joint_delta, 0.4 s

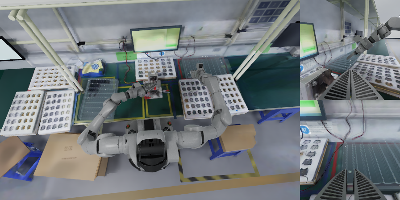R joints -58 -60 -16 -90 72 -53 -14, 704 -450 133, 75 -1 -67, -1 -100 0, 16. L joints 76 47 23 -124 -43 23 -26, 509 -75 248, 42 -89 -16, -91 -42 -1, 0. Camera -167 9 1290, 46 -3 -89, -8 -100 -1

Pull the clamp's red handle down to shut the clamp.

L620594355470430453447500
